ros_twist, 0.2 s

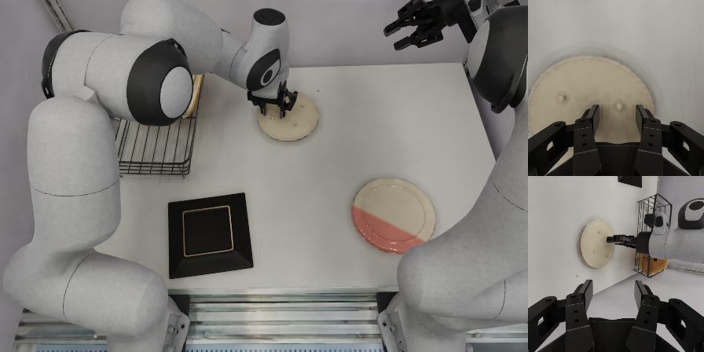R 594 -285 286, -1 79 -61, 0 61 79, 48. L 566 11 54, 0 -1 -100, 23 97 -1, 42. Camera -154 5 973, 48 3 -87, -1 -100 -4

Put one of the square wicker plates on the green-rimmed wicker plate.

right_twist: {linear: {x: 0.000, y: 0.000, z: 0.000}, angular: {x: 0.00, y: 0.00, z: 0.00}}
right_gripper: {position: 0.048}
left_twist: {linear: {x: -0.004, y: 0.000, z: 0.011}, angular: {x: 0.00, y: 0.00, z: 0.00}}
left_gripper: {position: 0.042}
